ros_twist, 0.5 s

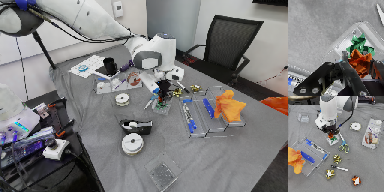R 636 -318 79, -1 1 -100, 22 98 1, 32. Camera 263 -724 617, 40 62 -67, 81 -58 -6

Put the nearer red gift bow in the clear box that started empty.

twist: {linear: {x: 0.000, y: 0.002, z: -0.012}, angular: {x: 0.00, y: 0.00, z: -0.01}}
gripper: {position: 0.066}
